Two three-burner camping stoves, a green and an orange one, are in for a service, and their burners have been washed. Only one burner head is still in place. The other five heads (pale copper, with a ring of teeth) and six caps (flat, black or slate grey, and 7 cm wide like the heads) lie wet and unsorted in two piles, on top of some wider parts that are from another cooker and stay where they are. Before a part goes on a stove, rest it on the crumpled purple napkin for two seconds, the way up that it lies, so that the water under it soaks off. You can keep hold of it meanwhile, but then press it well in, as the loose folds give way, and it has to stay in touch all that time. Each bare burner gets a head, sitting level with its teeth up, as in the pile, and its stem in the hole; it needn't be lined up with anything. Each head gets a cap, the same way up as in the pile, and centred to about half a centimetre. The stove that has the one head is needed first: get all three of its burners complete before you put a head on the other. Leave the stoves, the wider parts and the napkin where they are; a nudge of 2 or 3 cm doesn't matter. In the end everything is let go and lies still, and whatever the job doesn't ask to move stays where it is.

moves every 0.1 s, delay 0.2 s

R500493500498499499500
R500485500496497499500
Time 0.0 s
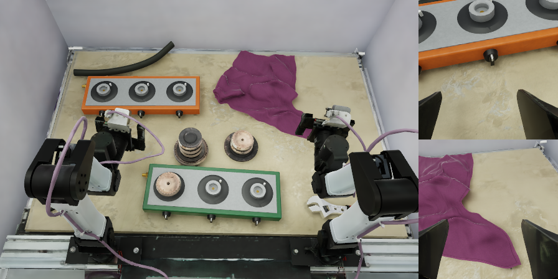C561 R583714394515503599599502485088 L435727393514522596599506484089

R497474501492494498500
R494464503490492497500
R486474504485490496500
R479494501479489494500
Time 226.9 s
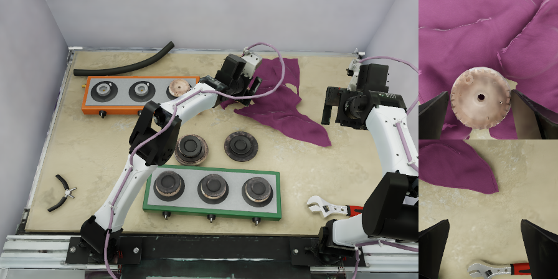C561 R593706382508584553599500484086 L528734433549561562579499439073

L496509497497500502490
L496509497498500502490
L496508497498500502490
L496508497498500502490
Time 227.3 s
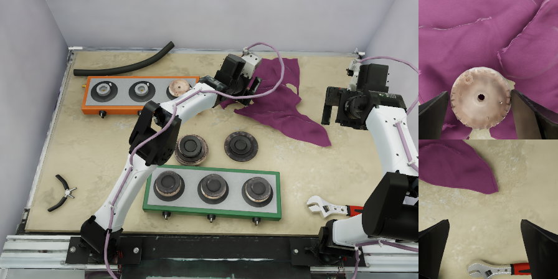C561 R593706382508584553599500484086 L528734433549561562579499439073

L496508497498500502490
L496508497498500503490
L496507497498500502490
L496507497498500502490
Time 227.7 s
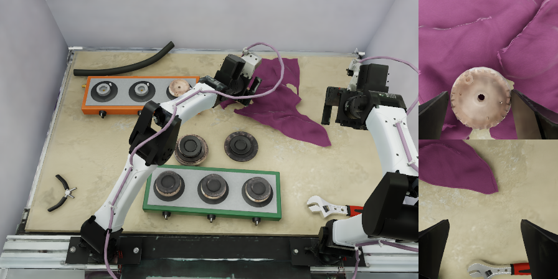C561 R593706382508584553599500484086 L528734433549561562579499438073

L496507497498500502490
L497506498498500502490
L497506498
L497505498
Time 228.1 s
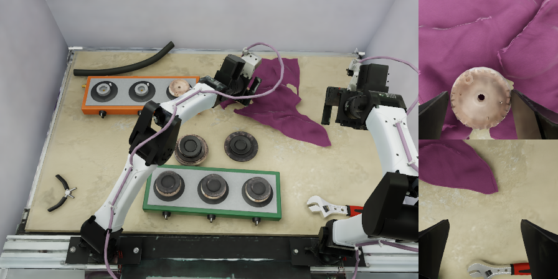C561 R593706382508584553599500484086 L528734433549561562579499438073

L497506498
L497506498
L497505498
L497505498
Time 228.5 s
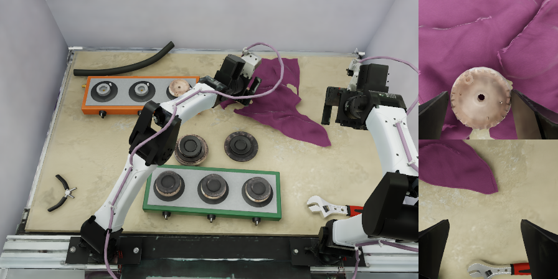C561 R593706382508584553599500484086 L528734433549561562579499438073

L497505498
L497506498
L497505498
L497505498
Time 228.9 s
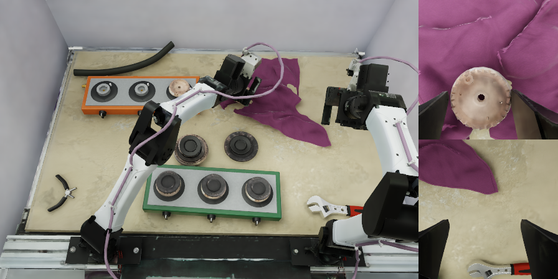C561 R593706382508584553599500484086 L528734433549561562579499438073

L497505498
L497505498
L497505498
L498505498
L497505498
L497505498
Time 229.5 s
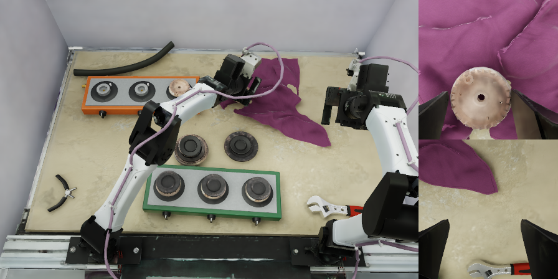C561 R593706382508584553599500484086 L528734433549561562579499438073

L497505498
L497505498
L497505498
L497505498
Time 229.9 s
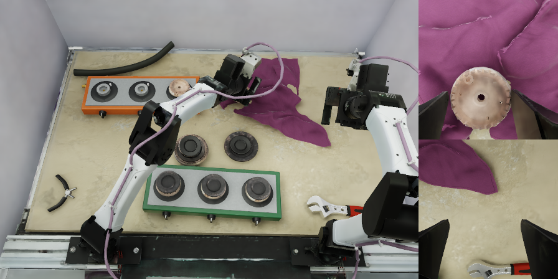C561 R593706382508584553599500484086 L528734433549561562579498438073

L498505498
L498505498
L498505498
L498505498
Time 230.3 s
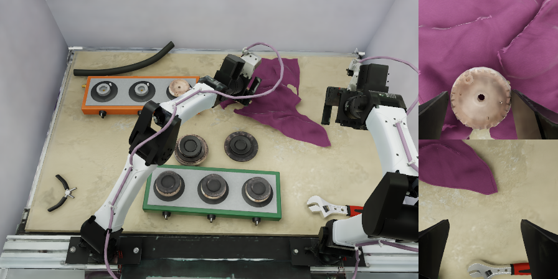C561 R593706382508584553599500484086 L528734433549561562579498438073

L498505498
L498505498
L498505498
L495492504501498500490
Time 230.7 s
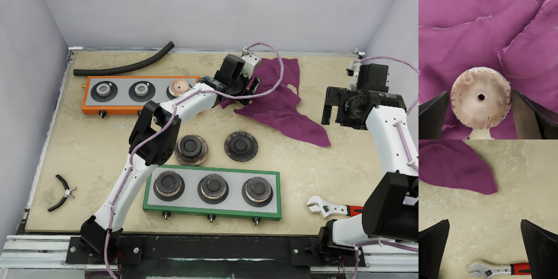C561 R593706382508584553599500484086 L528734433549561562579498438073

L493480509503497499490
L492467513505497497490
L491454516507497496490
L491442517509497495490
L492429517511496494490
L494431516511496493490
L497420516513497492490
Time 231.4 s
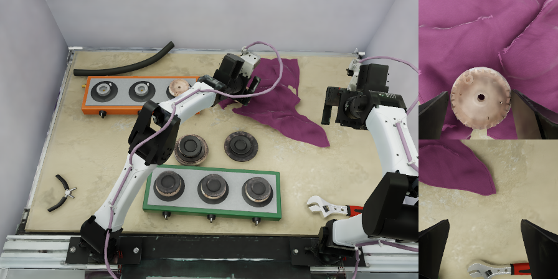C561 R593706382508584553599500484086 L527734433549562561579498439073

L502422516514498491490
L505422515515498491490
L508422516516499490490
L510422516516499490490
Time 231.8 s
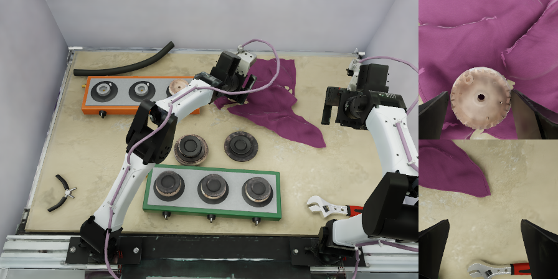C561 R593706382508584553599500484086 L523734433547565560580498440073

L510421516516499490490
L511421516516499490490
L512422516516499489490
L514424516516500489490
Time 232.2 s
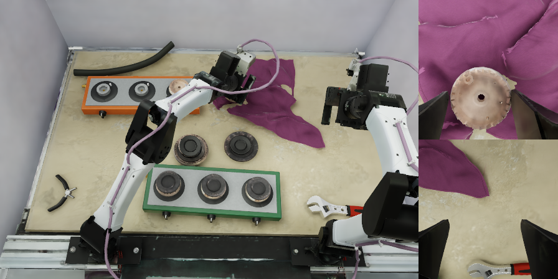C561 R593706382508584553599500484086 L522733433545566560581498441073

L516430515516501489490
L516431512515502489490
L514451508512502491490
L510474504507502494490
